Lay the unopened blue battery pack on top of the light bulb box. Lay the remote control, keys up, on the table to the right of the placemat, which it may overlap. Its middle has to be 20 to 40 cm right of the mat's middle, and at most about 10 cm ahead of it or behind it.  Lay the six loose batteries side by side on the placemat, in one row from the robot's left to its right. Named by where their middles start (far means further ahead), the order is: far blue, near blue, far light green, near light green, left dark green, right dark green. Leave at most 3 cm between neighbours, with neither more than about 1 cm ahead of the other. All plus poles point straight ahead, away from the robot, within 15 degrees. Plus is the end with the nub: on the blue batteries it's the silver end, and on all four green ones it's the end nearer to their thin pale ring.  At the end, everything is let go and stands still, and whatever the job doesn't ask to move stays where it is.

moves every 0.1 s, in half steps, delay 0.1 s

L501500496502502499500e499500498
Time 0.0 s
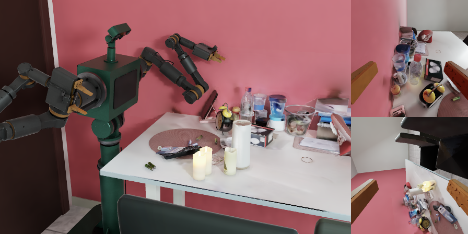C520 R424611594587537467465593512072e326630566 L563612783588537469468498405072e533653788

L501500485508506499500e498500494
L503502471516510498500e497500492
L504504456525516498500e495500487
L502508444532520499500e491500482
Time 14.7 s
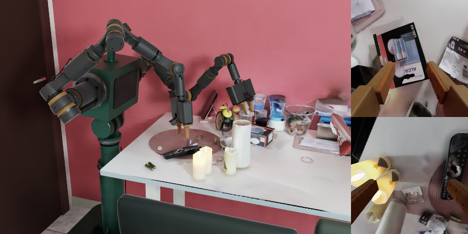C520 R510672657506600492462510592072e446556640 L592664720537589474424513436033e516655763

R497584592512500509500e551556537
R493566577509500507500e538546529
R491546554506500506500e525532523
R494524532e513518512
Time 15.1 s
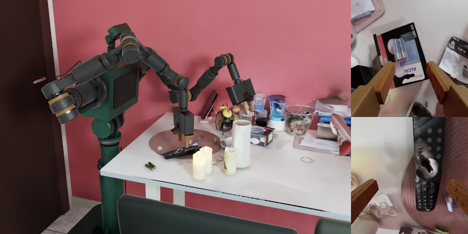C520 R509686674500600499462500593072e455565647 L592664720537589474424513436033e516655763

R499508509e504506505
hold
hold
hold
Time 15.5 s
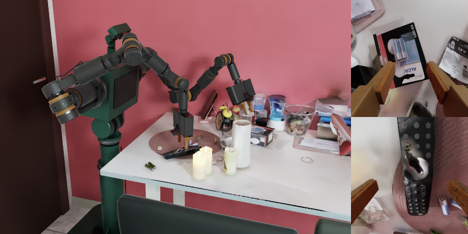C520 R509687675500600500462500592072e457567648 L592664720537589474424513436033e516655763

hold
R498508505500500500492
R496518508500498500492
R496522506e514514486
R498520505500496500500e515516482
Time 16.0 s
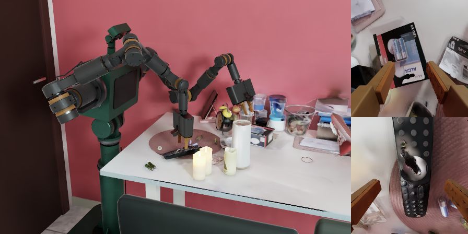C520 R509691676500600499460501592065e458569648 L592664720537589474424513436033e516655763

R496520508
R498520505500498500500
R498520501500496500500
R498522501
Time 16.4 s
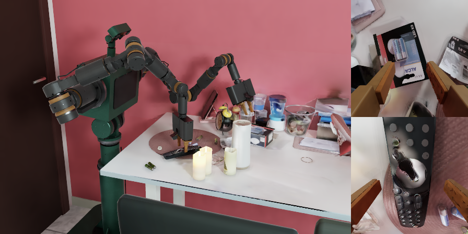C520 R508694678500600500458500591065e460571647 L592664720537589474424513436033e516655763

R498518501
R500514500
R500510500
R500506500
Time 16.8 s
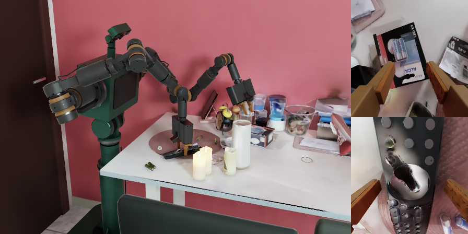C520 R508698678500600500458500591065e461573648 L592664720537589474424513436033e516655763

R500502500500500500469
R500502500500500500469
R500500500500500500479
R499500498500500500490
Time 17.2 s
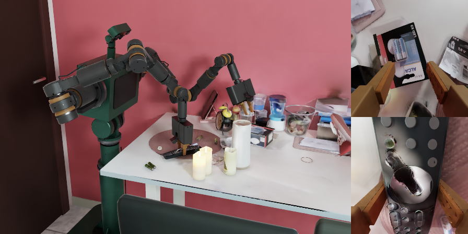C520 R508698678500600500458500591042e462573648 L592664720537589474424513436033e516655763

R500500500500500500492
R500500500500500500493
R500500500500500500493
R500482500
